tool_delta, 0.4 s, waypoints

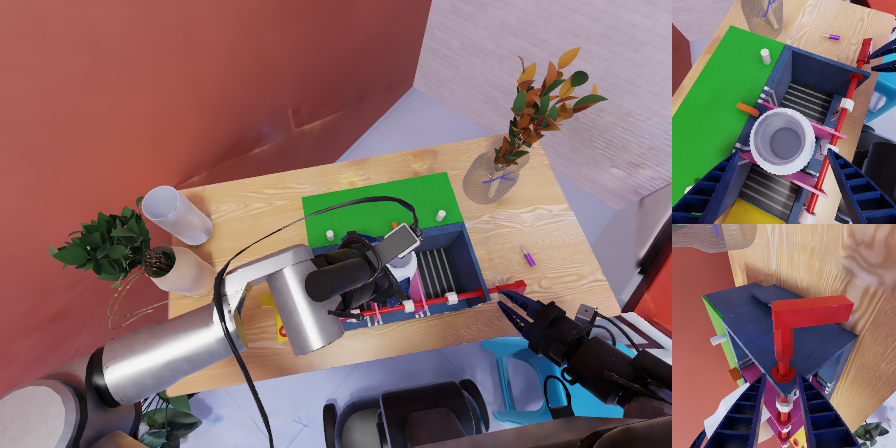R 330 732 102, -44 58 69, 10 79 -60, 31. L 72 612 160, 50 79 35, 57 1 -82, 87. Camera 895, -5 93 37, 100 5 0

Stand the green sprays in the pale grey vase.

R500500500500500500501 L500499495500500500501
